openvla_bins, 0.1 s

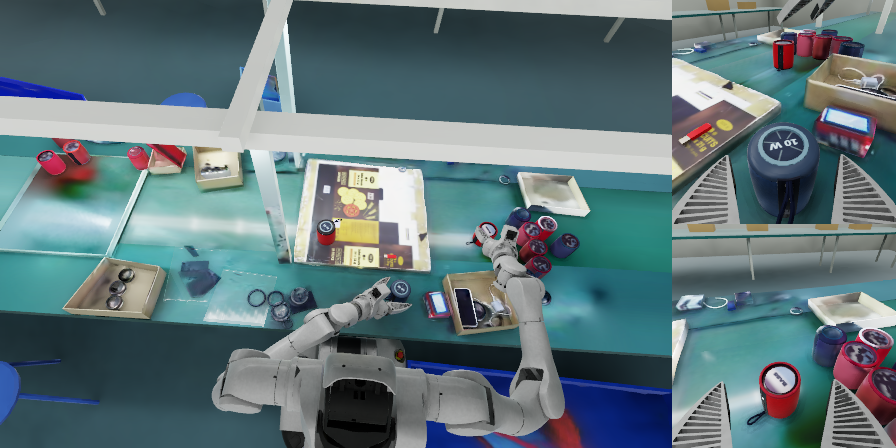R 594 37 1370, 25 -34 91, 95 27 -16, 114. L 229 253 1346, 69 -11 71, 56 70 -43, 114. Camera 1336, 2 -53 -85

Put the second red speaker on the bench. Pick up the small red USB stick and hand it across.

128 128 128 128 128 128 245 128 128 128 128 128 128 245
